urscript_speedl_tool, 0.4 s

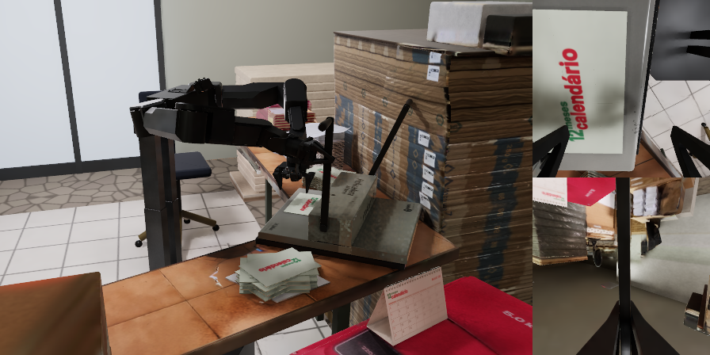R 189 474 1457, 91 22 -36, 36 4 93, 8. L 102 695 1788, 0 100 1, -94 0 35, 99. Camera 807, 0 34 94, 100 0 0

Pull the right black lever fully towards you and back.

speedl(in_tool([0.000, 0.003, 0.148, -0.03, 0.34, 0.00]), a=5) # right
rq_move(255) # right
speedl(in_tool([0.000, 0.000, 0.000, 0.00, 0.00, 0.00]), a=5) # left
rq_move(2) # left
